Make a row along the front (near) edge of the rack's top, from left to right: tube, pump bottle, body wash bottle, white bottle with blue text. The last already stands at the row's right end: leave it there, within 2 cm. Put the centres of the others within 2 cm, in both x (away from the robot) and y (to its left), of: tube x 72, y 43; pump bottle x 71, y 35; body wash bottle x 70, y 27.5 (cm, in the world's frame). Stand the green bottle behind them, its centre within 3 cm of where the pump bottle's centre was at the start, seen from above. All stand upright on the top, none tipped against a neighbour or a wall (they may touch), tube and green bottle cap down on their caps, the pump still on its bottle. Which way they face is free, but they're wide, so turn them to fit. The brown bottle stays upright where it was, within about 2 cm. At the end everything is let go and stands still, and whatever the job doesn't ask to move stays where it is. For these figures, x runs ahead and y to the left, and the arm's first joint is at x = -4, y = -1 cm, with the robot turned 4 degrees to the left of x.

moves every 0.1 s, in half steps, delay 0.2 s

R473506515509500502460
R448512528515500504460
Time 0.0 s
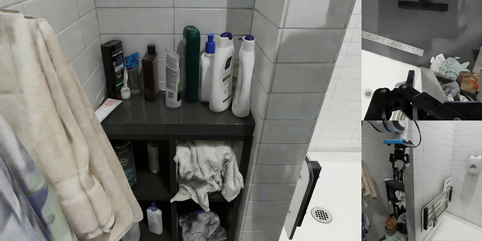C533 R597531342506597477404499473088e627454244

R424520540522500504460
R434518530516502505467
R431520531518502506477
R426520537520502507487
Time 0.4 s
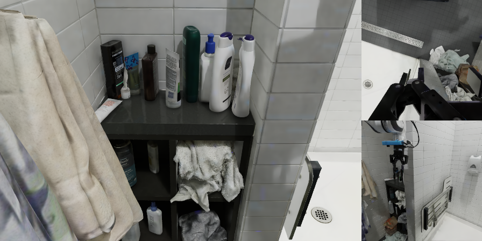C533 R593532346505598483404500471064e626454244

R417522542523504510500
R433518529517504508500
R431518531517504508500
R428518535520504507500
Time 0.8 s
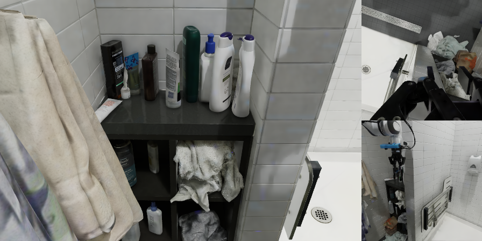C533 R581535352503600494405501470041e625454245

R417520542523504510500
R434518530517504508500
R434518530518502506500
R431518538520502507500
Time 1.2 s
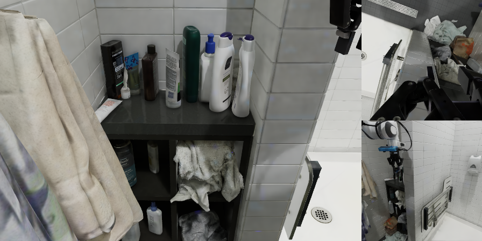C533 R572537357500600503405501470041e623454247

R423520544524502508500
R442518533519502505500
R442520536520502503500
R437518543522504504500
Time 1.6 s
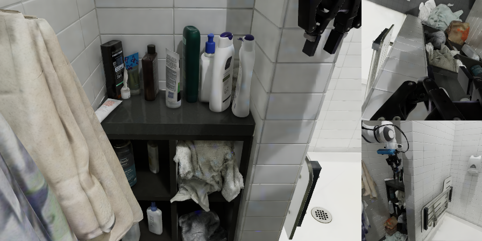C533 R560540363494599513405499470041e621455250

R425520548525504504500
R442516536519502502500
R440518539519502505500
R435516546522502504500
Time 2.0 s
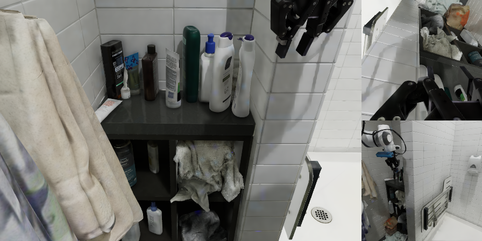C533 R551542369492597524405499470041e619455253

R425516556525502507500
R439514544519502505500
R435514546518502506500
R431514553522502507500
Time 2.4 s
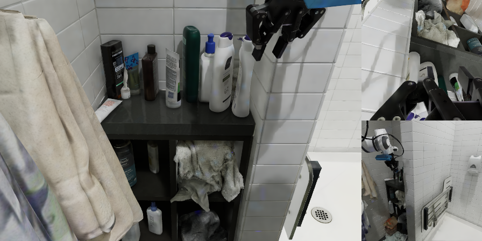C533 R543545373490594533405500470041e617456257

R421514560525500507500
R435514549518500506500
R433516552520500507500
R429514559521502509500
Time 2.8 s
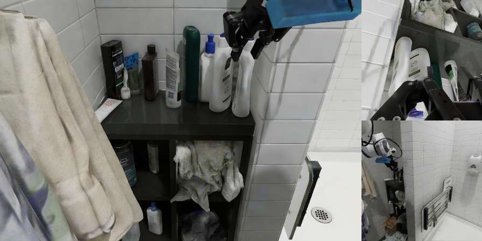C533 R533548380487589543405501469041e613458264

R422514566526502509500
R437512553518502509500
R438516558520500507500
R436514567521500509500
